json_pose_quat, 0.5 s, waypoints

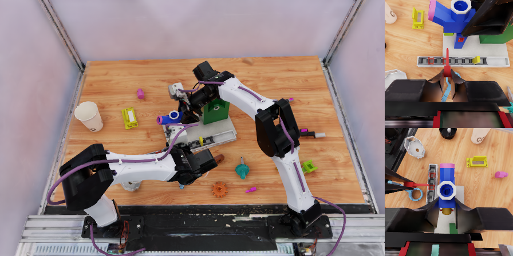R 364 86 114, -25 82 -51, 96 30 0, 34. L 239 94 91, 82 26 -51, 30 -96 0, 15. Camera -179 3 955, 51 4 -86, 1 -100 -4
{"right": {"position": [0.364, 0.086, 0.114], "rotation": [0.397, -0.516, -0.700, -0.293], "gripper": 0.034}, "left": {"position": [0.239, 0.094, 0.091], "rotation": [0.076, -0.858, -0.129, -0.491], "gripper": 0.015}}

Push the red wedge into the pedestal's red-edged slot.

{"right": {"position": [0.363, 0.087, 0.100], "rotation": [0.390, -0.519, -0.701, -0.293], "gripper": 0.000}, "left": {"gripper": 0.000}}
